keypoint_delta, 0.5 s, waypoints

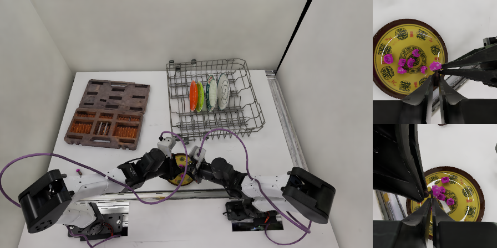R 8 899 338, -87 29 41, 45 9 89, 2. L -17 890 332, 64 59 48, 77 -48 -43, 10. Camera 984, 2 85 53, 100 -2 0

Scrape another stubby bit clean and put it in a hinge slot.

R501530495515513523513511513 L463524466486529477502519467
